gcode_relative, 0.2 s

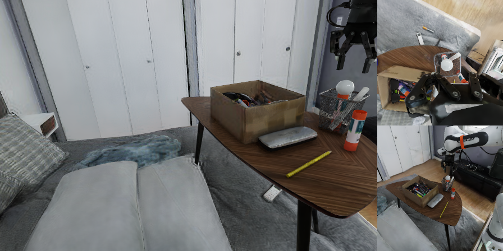R 486 -134 179, -1 0 -100, -97 -24 1, 60. Camera 35 478 319, 87 -26 -42, -31 -95 -5

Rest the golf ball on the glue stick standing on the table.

G91 G1 X2.5 Y3.7 Z-16.4 A-0.1 B-0.1 C-0.9 S59.6
